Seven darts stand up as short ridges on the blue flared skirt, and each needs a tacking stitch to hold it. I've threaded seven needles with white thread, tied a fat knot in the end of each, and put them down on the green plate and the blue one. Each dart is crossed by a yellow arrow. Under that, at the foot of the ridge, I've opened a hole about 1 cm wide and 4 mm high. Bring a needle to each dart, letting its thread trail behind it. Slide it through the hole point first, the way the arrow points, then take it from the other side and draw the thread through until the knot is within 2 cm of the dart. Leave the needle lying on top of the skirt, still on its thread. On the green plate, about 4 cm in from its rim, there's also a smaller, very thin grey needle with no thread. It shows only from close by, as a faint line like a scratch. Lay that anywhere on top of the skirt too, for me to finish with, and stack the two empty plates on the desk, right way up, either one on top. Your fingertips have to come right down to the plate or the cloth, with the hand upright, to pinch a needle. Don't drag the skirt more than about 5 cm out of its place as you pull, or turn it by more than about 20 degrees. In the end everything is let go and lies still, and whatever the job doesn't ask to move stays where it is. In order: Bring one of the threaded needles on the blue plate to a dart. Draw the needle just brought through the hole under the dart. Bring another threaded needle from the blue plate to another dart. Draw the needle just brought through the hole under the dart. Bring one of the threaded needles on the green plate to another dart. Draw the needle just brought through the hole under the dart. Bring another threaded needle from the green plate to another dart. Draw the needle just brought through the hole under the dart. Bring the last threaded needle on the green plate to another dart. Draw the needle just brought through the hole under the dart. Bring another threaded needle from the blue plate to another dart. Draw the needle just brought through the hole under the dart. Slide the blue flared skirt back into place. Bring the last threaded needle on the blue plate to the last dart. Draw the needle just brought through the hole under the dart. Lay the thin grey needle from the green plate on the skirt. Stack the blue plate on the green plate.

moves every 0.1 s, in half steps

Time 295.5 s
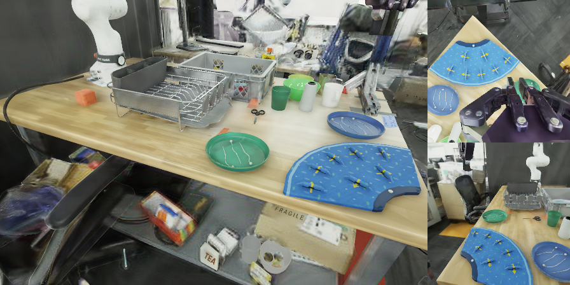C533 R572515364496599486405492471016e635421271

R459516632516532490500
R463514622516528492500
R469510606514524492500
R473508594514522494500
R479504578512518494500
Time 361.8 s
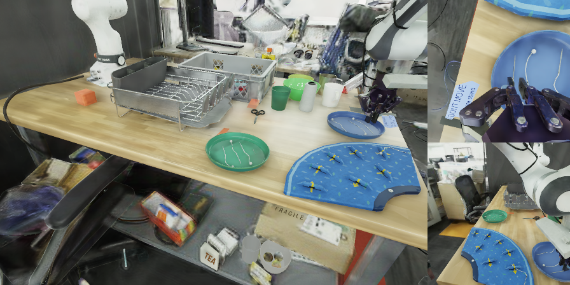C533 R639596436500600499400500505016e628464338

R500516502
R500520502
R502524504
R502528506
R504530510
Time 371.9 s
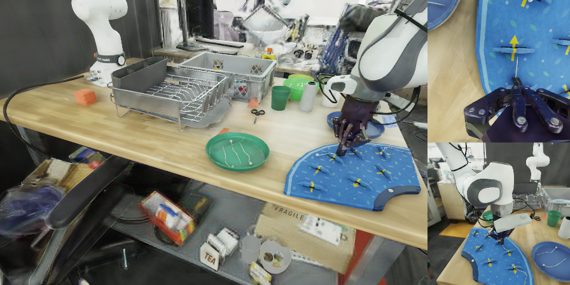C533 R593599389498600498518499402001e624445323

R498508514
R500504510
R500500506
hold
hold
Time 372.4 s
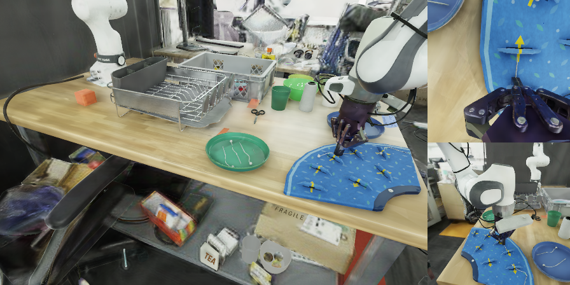C533 R593600391497600499518500402001e624446324

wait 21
R504498496
R506498496
R512498498
R516498498
R522498500
R526498502
R530498502
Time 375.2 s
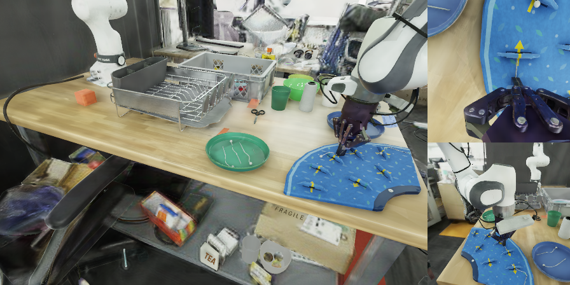C533 R595600391498600499519500402001e624446324

R532496502
R530496502
R530494502
R526494502
R524494502
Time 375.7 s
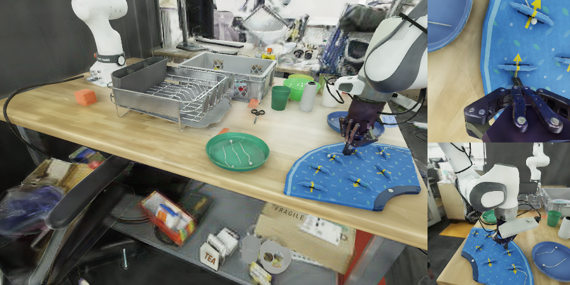C533 R600600392498600499519499402001e626446324

R518494502
R516494502
R510494500
R508494500
R506494500
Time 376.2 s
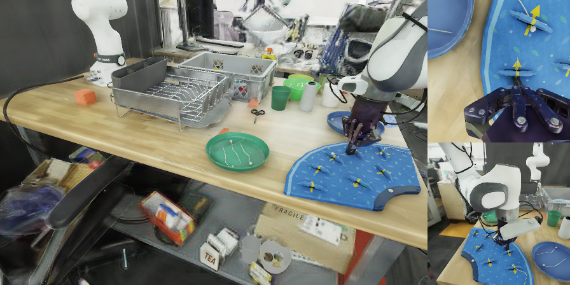C533 R602600393498600499519499402001e627446324

R504494500
R504494498
R504494498
R502494498
R500496500
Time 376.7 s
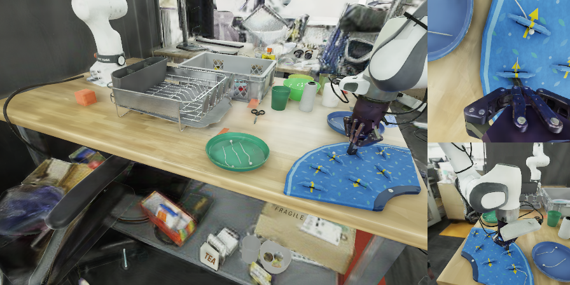C533 R603599393498600499518499402001e628445324

R496496500
R496498500
R496498500
hold
hold
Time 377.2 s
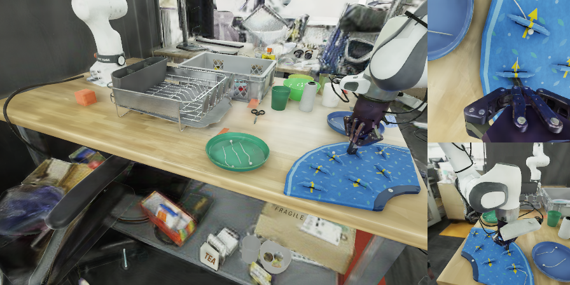C533 R603599393498600499519500402001e628445324

hold
hold
R500500500500500500515
R500500500500500500515
R500496500500500500513
R500492500
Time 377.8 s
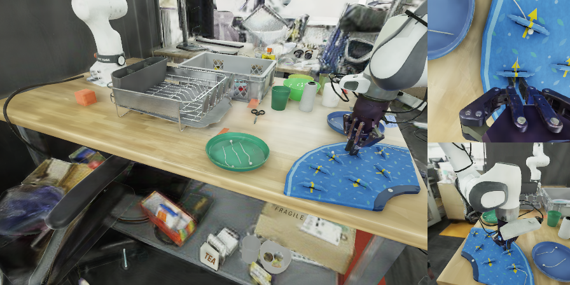C533 R603599393497600499519500402016e628445324

R502484498
R504478498
R512478498
R520478498498502498500
R530486498
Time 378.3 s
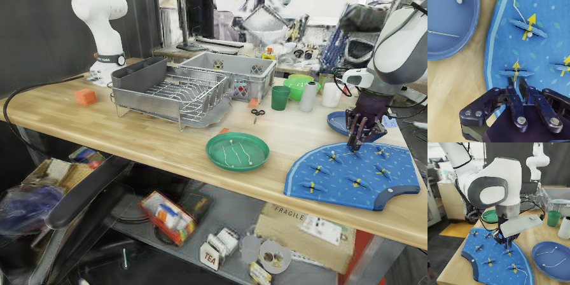C533 R604595394497600501518502402016e629443322

R538494498496500496500
R542500498496500494500
R542506500496500494500
R536510500496500494500
R530514500
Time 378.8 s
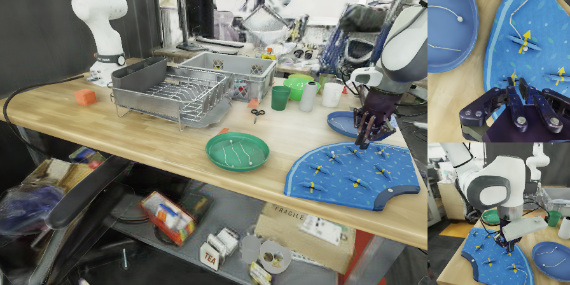C533 R610594394498600501517501402016e631442321

R520518500
R514522500
R510526500
R508530500
R508532502
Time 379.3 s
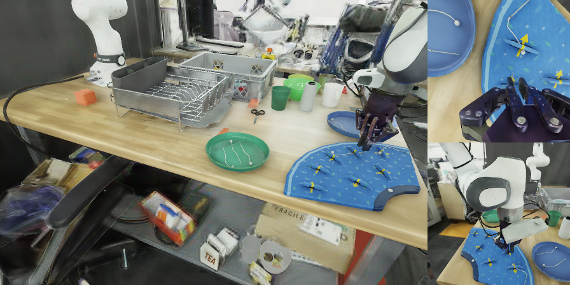C533 R611595394499600500517501401016e631442321

R506534504
R506532508
R506530510
R506526512
R506524514
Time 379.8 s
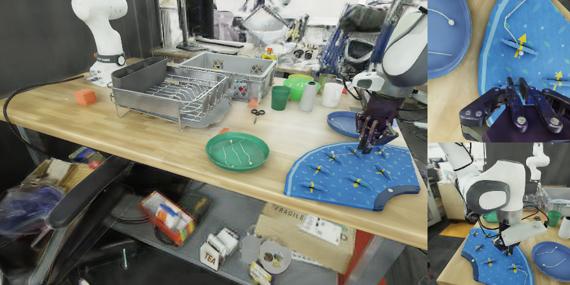C533 R611597392499600499517499401016e631443323

R506522514
R504522514
R504520514
R500516512
R498510510
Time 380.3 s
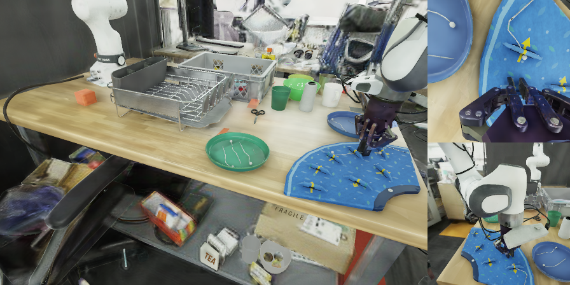C533 R612600394500600499518499402016e631445324

R496502506
hold
hold
R500502496
R500502494
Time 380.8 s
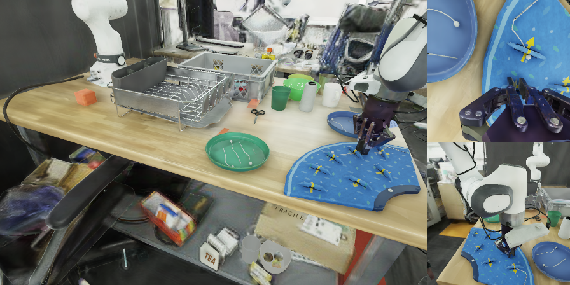C533 R612600395500600500519500402016e630445325

R500502494
R500502494
R500502494
R500502494500500500484
R500502494500500500484
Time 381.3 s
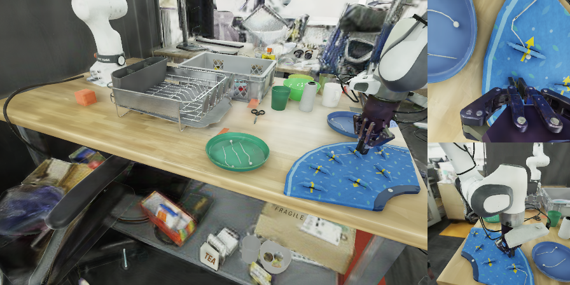C533 R612600395500600500518500402008e630445325

R502504494500500500487
R502504494
R502504494
R504504494
R506504498
R508504500
R516504502500494500499
R524502506500492500499
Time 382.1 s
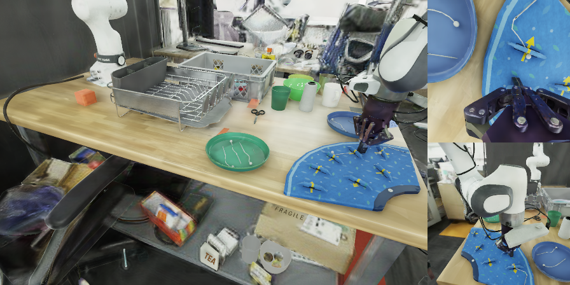C533 R612600395500600500518500402001e630445325

R534502510500486500499
R542500512500480500499
R540494512498482500499
R536492514498484502499
R530496514498486502499
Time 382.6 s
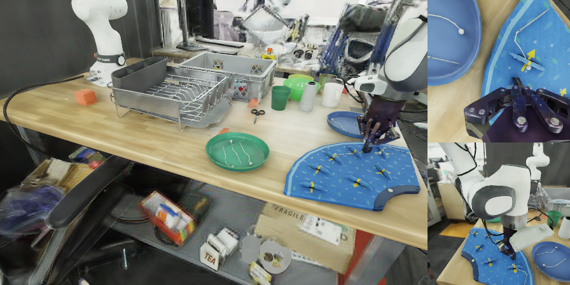C533 R616600396501600500526500403001e632445325

R526498514498486502499
R522502516498488502499
R522500516498488502499
R518502516498490502499
R516502516498492502499
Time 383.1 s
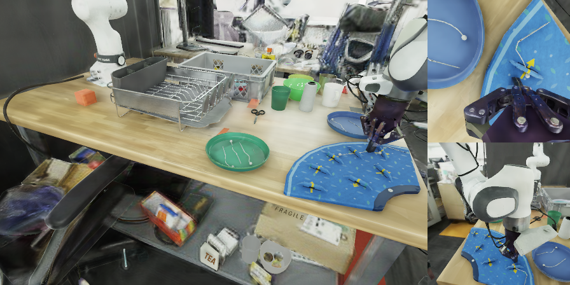C533 R619600397501600500531500405001e634446325

R512502514
R510498512
R508496512
R508494512
R500500500500500500499
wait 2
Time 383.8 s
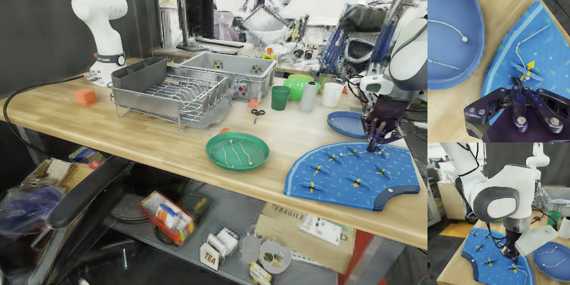C533 R620600397501600500532500405001e635446325

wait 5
R500498500
R500494500500496500499
R500494504500484502499
R502492506500472502499
R502492510498454502499
R504492514498440502499
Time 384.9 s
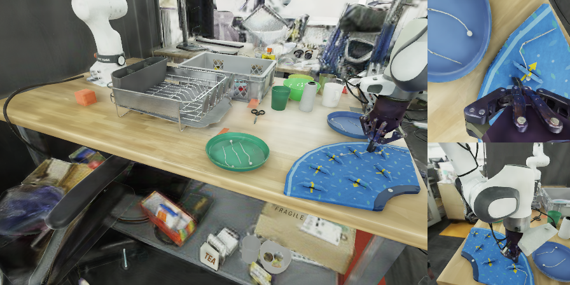C533 R620600397501600501541500409001e635446325

R506492520498424502499
R506492524498416502499
R506492528498410502499
R506492532498410502499
R506492532498416502499
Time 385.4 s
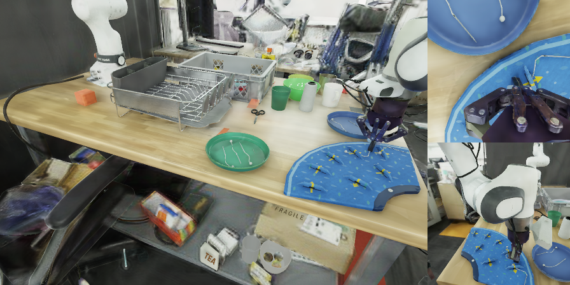C533 R620600399501600500583499445001e641447327

R506492532498422502499
R506492528498436502499
R506492526500448502499
R506492522500466502499
R504492518500480502499
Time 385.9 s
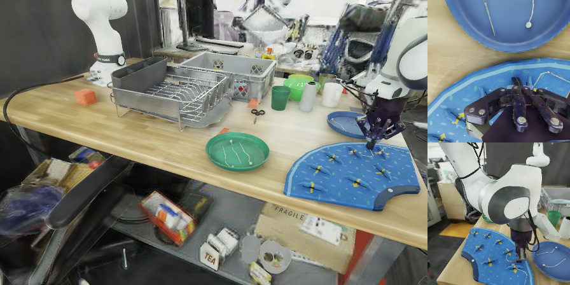C533 R621600401500600500597500474001e644448328

R504492516498488502499
R504492516498492502499
R504492516498494500499
R504492514
R504492514
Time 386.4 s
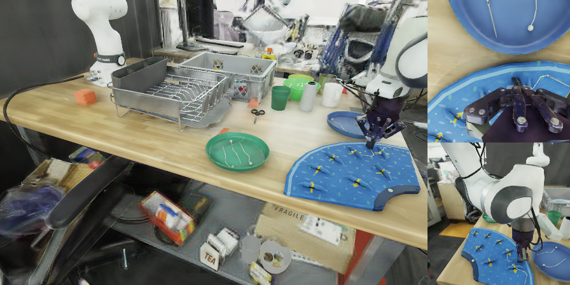C533 R621600402500600499598500478001e645449328

R502492510
R500494504
R498496500
R498496498
R498498496
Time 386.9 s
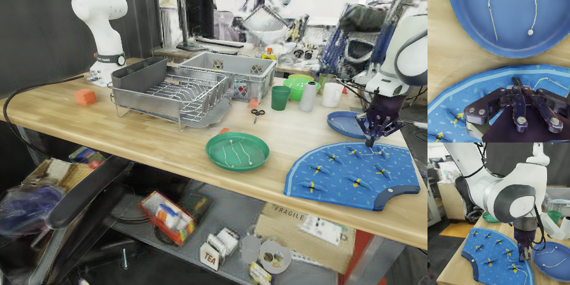C533 R621599403500600499598500479001e645449328

hold
hold
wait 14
R502496500502500500515
R502496500502502500515
R494490500502506500513
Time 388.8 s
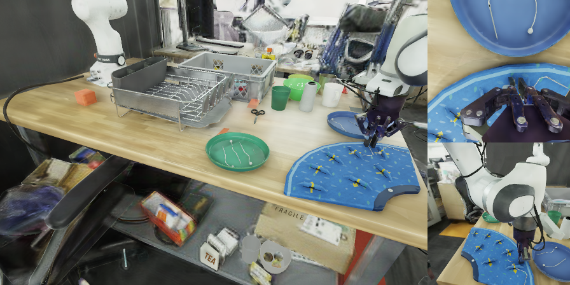C533 R621599403500600499598500479014e645449328

R488484500502510500500
R466472498502526502500
R448460496502538502500
R422458493500558500500
R402458487500572500500
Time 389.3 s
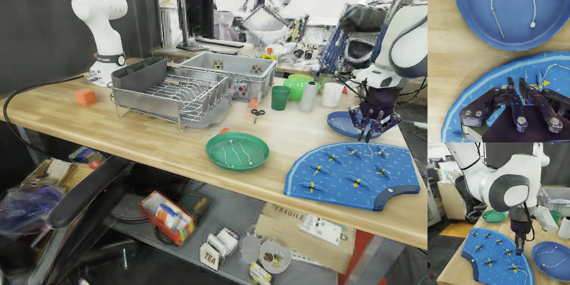C533 R613594403499600501591501458016e640446325

R382472483498590498500
R368484481498604498500
R354494479498618500500
R344500483498626500500
R340502491498630500500
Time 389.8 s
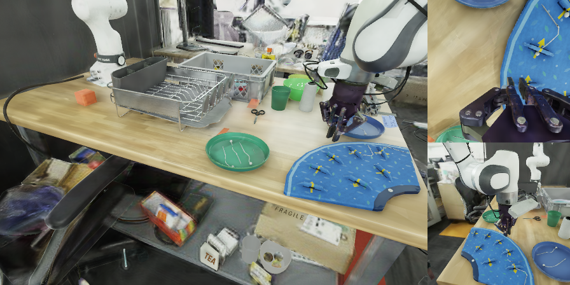C533 R585590397499600501541501409016e625444322

R384504503498596500500
R382510505498598500500
R426516513496572498500
R400522511496590498500
R376524509496604500500
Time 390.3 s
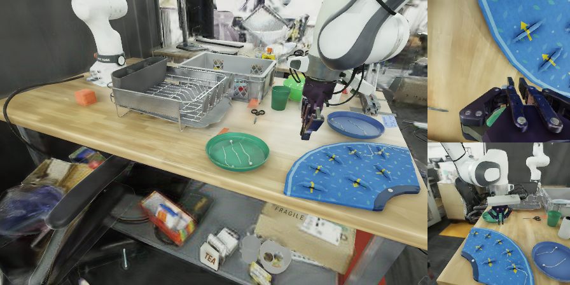C533 R565587395499600501482501402016e612445319

R392526509496584500500
R374526505496590498500
R366528505496602498500
R360528507496610498500
R356530507498608498500
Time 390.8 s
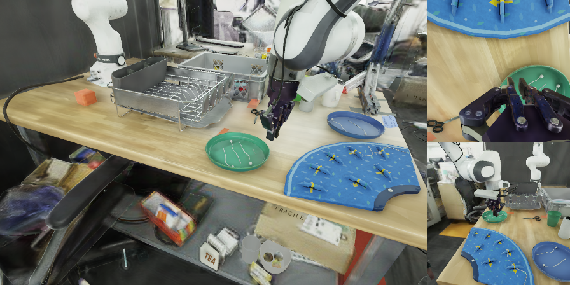C533 R540587391498600501426499432016e598450315

R370534507498596496500
R388536511498586496500
R414542515498568496500
R434546518498554496500
R462552520496534496500
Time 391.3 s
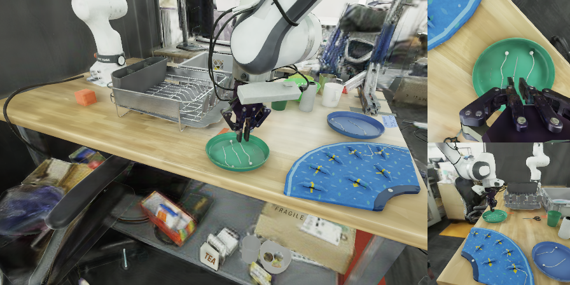C533 R522587389498600501404499472016e587457312

R480554520496520496500
R492552518496510496500
R496548516498504496500
R498540512
R496534510
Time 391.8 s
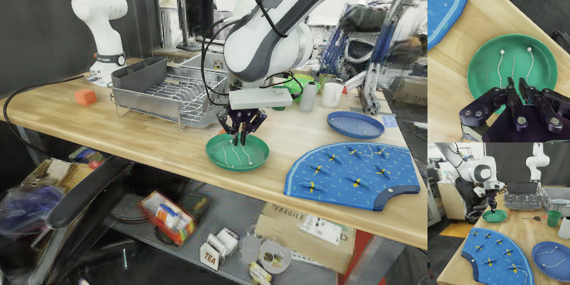C533 R520592391499600501402499481016e585462313

R496530510
R496528510
R498530510
R498530508
R498528508
R498520506
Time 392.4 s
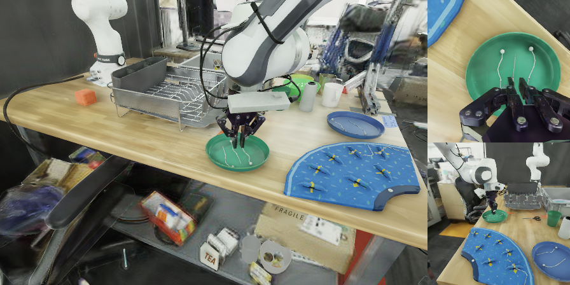C533 R519595391500600500402500481016e584464314

R498510506
hold
R500494502
R502492498
R504494496
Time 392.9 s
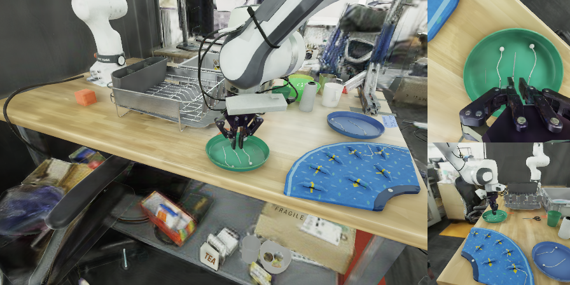C533 R519596393500600500402500481016e583466315

R504496496
R504496494
R504496494
R504496494
R504496494
R504496494
R504496494
R504496494
R502498494
R502498496
hold
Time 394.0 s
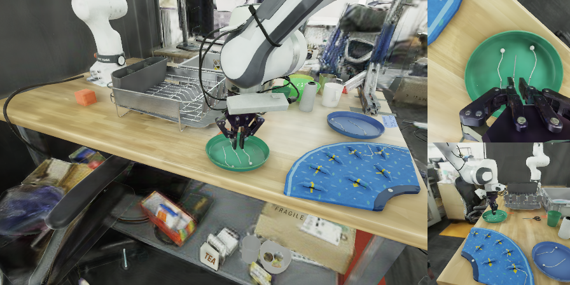C533 R519595392500600500402500481016e583465315

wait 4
R498504502
R498506502
R498512502
R498518502
R498522504500502500500
R496528506
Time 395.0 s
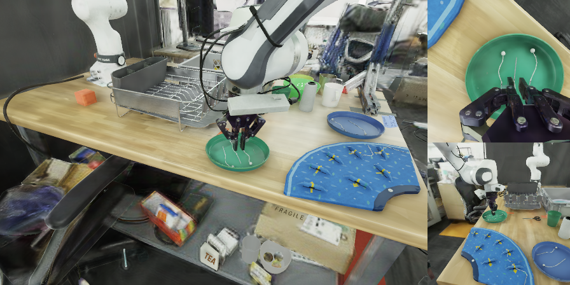C533 R520596391500600499402500481016e584465315

R494532508
R494536508
R492536510
R490534510
R488530512
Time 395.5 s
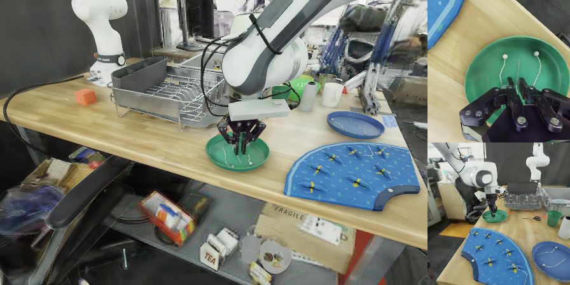C533 R521599390501600498402501481016e583466315

R488526512
R488522514
R488520514
R486518514
R486516514
R486516514
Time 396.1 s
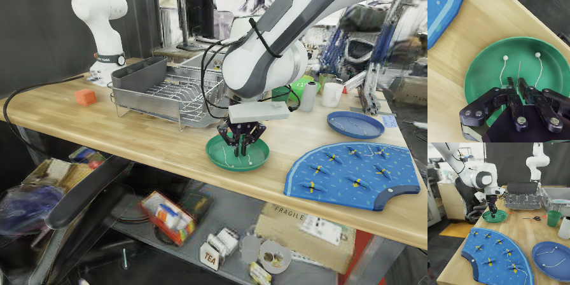C533 R521600390501600499402501481016e583467316

R486516514
R488516514
R490512510
R492508508
R498508504
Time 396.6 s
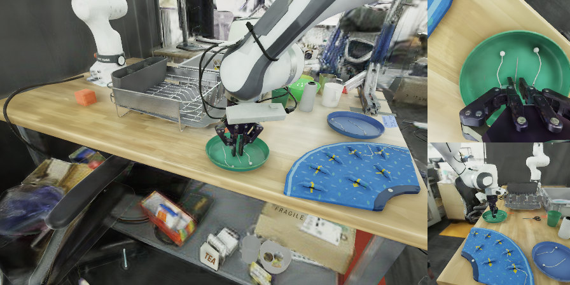C533 R519601392500600500402500482016e582469316

R500508500
R504508498
R504508498
R504508496
R504508496500500498484
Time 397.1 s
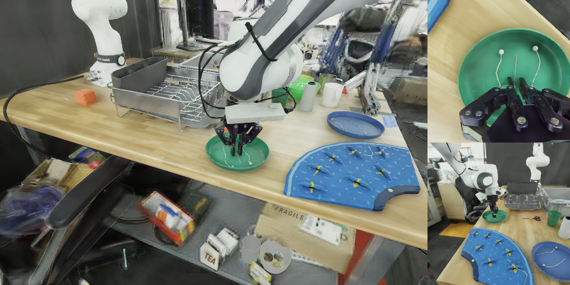C533 R518601392500600500402500482014e582469316

R506508496500500498484
R506508496500500498487
R504508494
R504508494
R504508494
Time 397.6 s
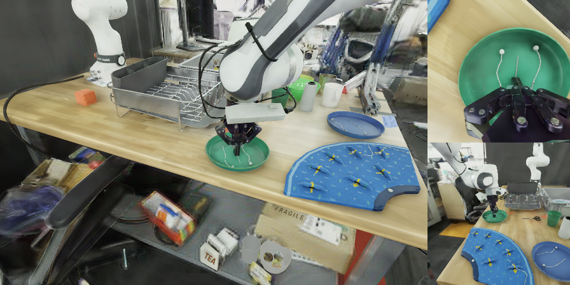C533 R519601392500600500402500482001e582469316

R504500494
R504490494
R504466494
R504444494
R504414494
R508390492
R520378484498492496499
R532378478498482496499
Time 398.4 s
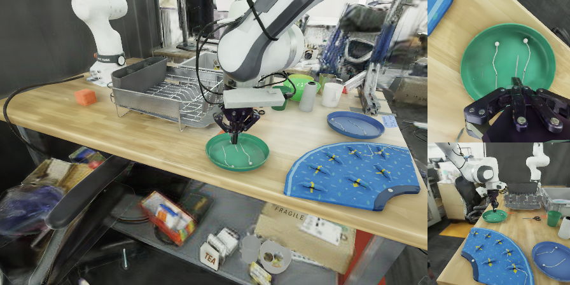C533 R516593394498600501402498482001e584466315

R556398468500458494499
R580420457500440494499
R606446447500416494499
R618462441500400494499
R630470437500382496499
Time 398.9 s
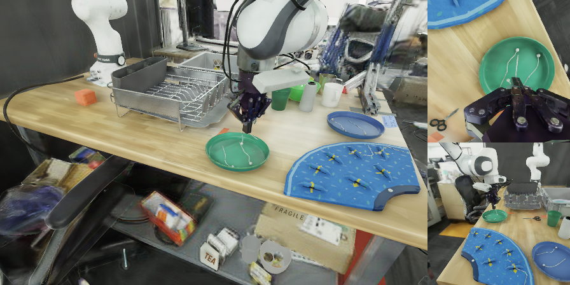C533 R527582392499600500418499443001e592454313

R636472433502370498499
R639470429502362500499
R641468427502360500499
R637466427504364500499
R629464429504368502499
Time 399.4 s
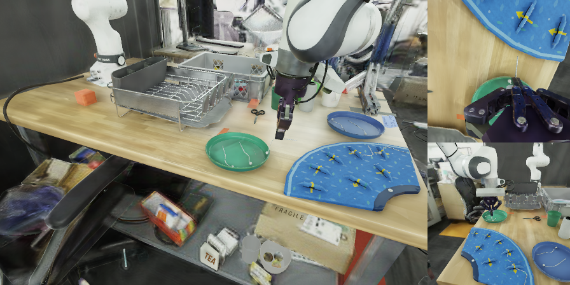C533 R546583385498600499478498402001e605444314

R620470435504382500499
R612476441504392500499
R598488455506414500499
R588498465506432500499
R574510479504456498499
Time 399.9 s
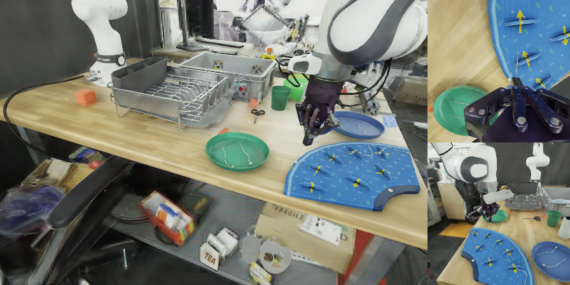C533 R564584380497600497540499408001e616439313

R562518488504472498499
R552524496504482498499
R546534500504486498499
R540540502504490498499
R536542502504490498499
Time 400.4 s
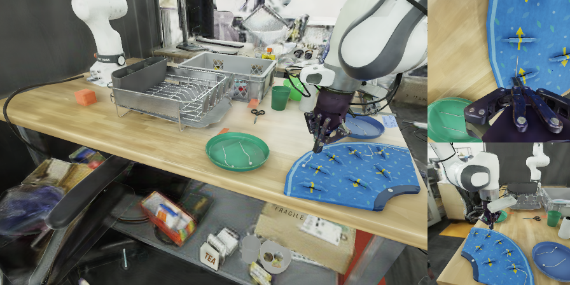C533 R571591381497600498546499411001e617441316

R528536500504492498499
R520530498504492498499
R514516498504492498499
R512506498502492498499
R510496500502492496499
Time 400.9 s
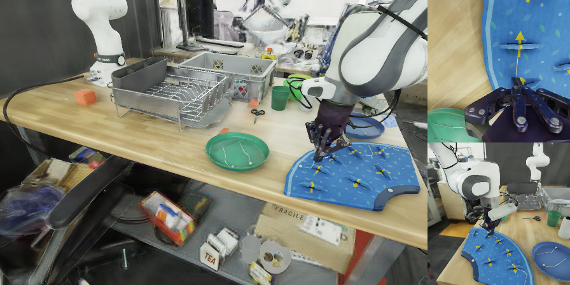C533 R573597380497600497546499411001e617444320

R510490502504492496499
R510488500504492496499
R512490498504492496499
R510490498502494498499
R508490496
